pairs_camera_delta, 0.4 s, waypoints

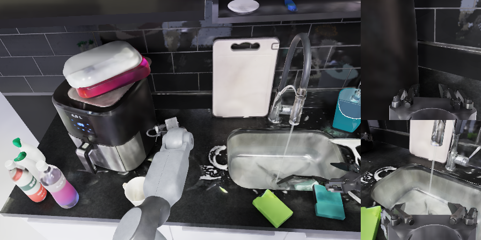R 470 167 867, -38 -11 92, 86 -41 30, 89. L -77 5 1136, -27 -27 93, 94 -28 19, 43. Camera 899, -8 -69 -72

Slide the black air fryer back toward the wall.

L: position x=-41 y=-2 z=+3 rotation rx=-0.7 ry=-4.5 rz=-3.0 grip=+2
